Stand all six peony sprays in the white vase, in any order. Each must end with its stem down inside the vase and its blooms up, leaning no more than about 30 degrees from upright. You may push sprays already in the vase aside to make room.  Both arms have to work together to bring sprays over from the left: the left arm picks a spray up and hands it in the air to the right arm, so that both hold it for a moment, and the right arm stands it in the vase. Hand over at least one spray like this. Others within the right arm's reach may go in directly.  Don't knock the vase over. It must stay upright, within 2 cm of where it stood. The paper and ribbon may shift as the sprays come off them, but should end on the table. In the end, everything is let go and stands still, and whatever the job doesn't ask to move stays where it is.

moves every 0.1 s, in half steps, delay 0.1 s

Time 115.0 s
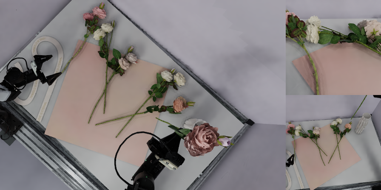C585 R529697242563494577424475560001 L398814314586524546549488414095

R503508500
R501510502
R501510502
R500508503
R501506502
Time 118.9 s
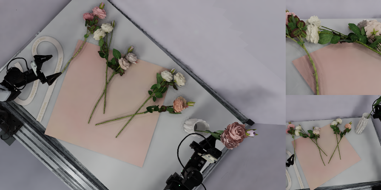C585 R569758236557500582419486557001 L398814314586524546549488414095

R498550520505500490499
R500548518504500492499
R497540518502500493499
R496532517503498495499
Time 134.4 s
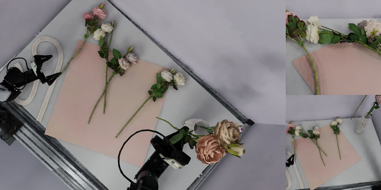C585 R532694244564495577425472560002 L398814314586524546549488414095

R498496494
R498492491
R498490491
R500492494
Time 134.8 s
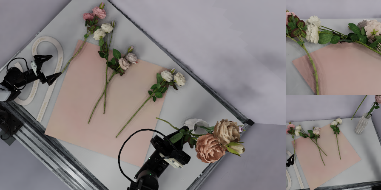C585 R532694244564495577426472561002 L398814314586524546549488414095

R500496497
hold
hold
R511504491502500499499
R521508482503498495499
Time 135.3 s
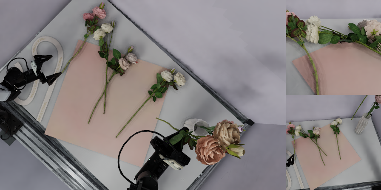C585 R531694243564495577425472560002 L398814314586524546549488414095

R541518465507498489499
R558512448513498484499
R554498452517496480499
R551490454520492478499
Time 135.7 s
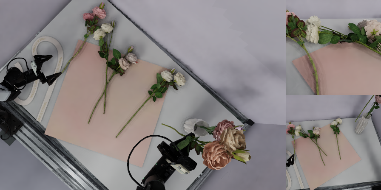C585 R539700237566495575426474562002 L398814314586524546549488414095

R549496461519490476499
R548512464515488477499
R556516461515490477499
R553516460515488477499
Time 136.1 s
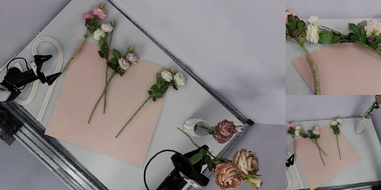C585 R549702229565484575424475560002 L398814314586524546549488414095

R547512460513488476499
R546520461513488476499
R544528462513488476499
R527522477512488480499
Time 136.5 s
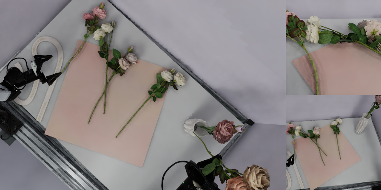C585 R560707220562474574421479558002 L398814314586524546549488414095

R515536496510490487499
R502548512509490489499
R501580523505492493499
R505604527502492499499
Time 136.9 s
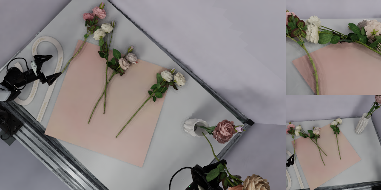C585 R563710217559467574419482556002 L398814314586524546549488414095

R506584526
R507588530
R509598535497496503499
R507604536495496504499
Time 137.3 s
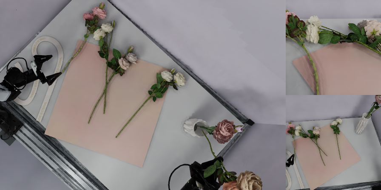C585 R563719218557464574418483555002 L398814314586524546549488414095

R510618546491496508499
R513622549488496508499
R512616548488496508499
R513622549484498509499
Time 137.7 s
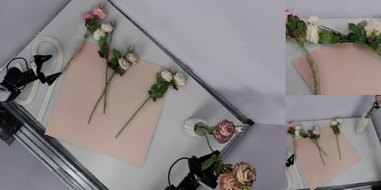C585 R564730222556466575418483554002 L398814314586524546549488414095

R513624552481498508499
R512618551482498507499
R513624549481498508499
R513628546481500508499
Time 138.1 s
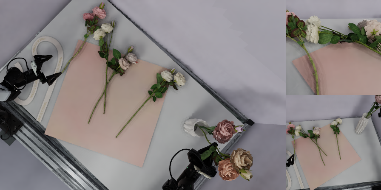C585 R565742228556471578417483553002 L398814314586524546549488414095

R512624542481500508499
R510616536481500508499
R506604529482500507499
R507594523484500506499
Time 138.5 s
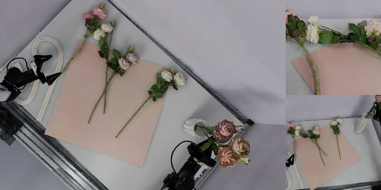C585 R567753233556478580417484554002 L398814314586524546549488414095

R504586520487500506499
R503582521487500506499
R503578519487500506499
R501576517487500506499
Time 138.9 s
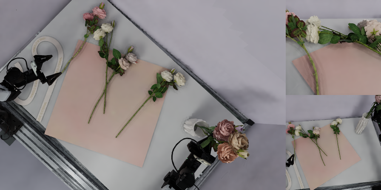C585 R568758234556480580417485554002 L398814314586524546549488414095

R503576516488500505499
R503576516488500505499
R503578516487500506499
R502576514487502506499
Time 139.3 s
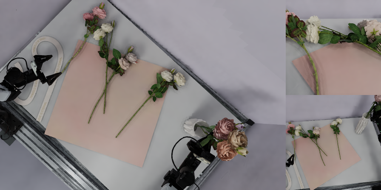C585 R568761235556481581417485554002 L398814314586524546549488414095

R502568512487502506499
R501564510488502505499
R501562510488500505499
R502562509490500506499
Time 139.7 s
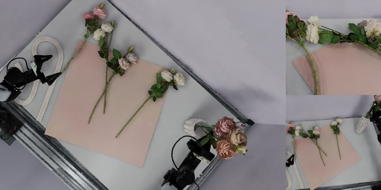C585 R568762236556481581417485554002 L398814314586524546549488414095

R502562509490500506499
R502558509490500506499
R502540506491502505499
R500514503
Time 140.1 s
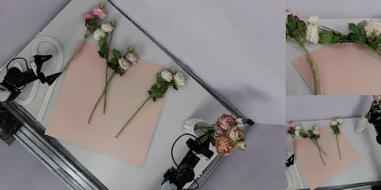C585 R568769237556486581417486555002 L398814314586524546549488414095

R500496500
R499494498
R499494498
R499494498
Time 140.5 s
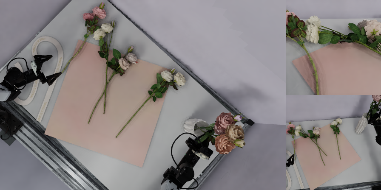C585 R568770237557487581418486555002 L398814314586524546549488414095

R499494498
R499494498
R499494498
R499494498
R499494498
R499494498
R499492498502498499531
R499492498502498499531
R494490490502500499524
R486488480
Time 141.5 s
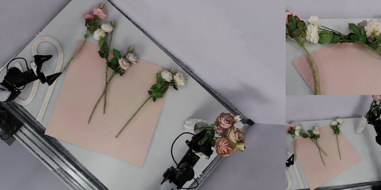C585 R568771237557488581418486556031 L398814314586524546549488414095

R470486455500500500500
R457484437
R466482448
R466480445498498501500
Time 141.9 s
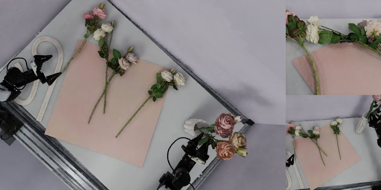C585 R563771231557491581418486556032 L398814314586524546549488414095

R464486442491498505500
R460500437485498510500
R451506436480500514500
R448518442475500516500
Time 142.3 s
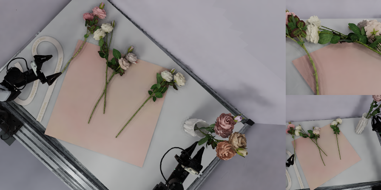C585 R556767222558494581419486557032 L398814314586524546549488414095

R457540458472500519500
R455566484468500522500
R447584511467500523500
R443600522464500523500
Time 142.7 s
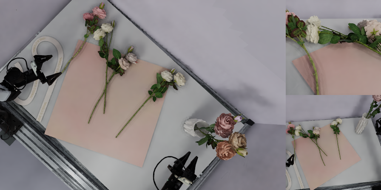C585 R548766215558504582419486558032 L398814314586524546549488414095

R442600528466502521500
R450590524469506519500
R450582527470508517500
R464566520478508514500
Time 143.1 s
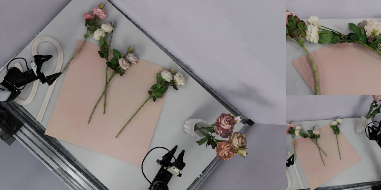C585 R536777220554522581419487558032 L398814314586524546549488414095

R468566522478510514500
R468568527479510515500
R456576538476510518500
R469560534482508516500
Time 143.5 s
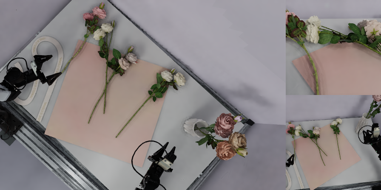C585 R528786222554534577420491560032 L398814314586524546549488414095

R471554537483510517500
R473552539483512517500
R461560549481512518500
R467552541485508516500
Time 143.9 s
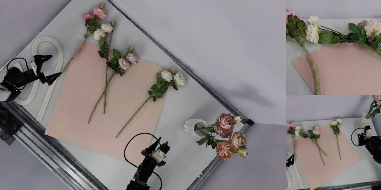C585 R521794227552545573421492561032 L398814314586524546549488414095

R478556545483510517500
R487554553481512518500
R483556572480512520500
R481550555483508517500
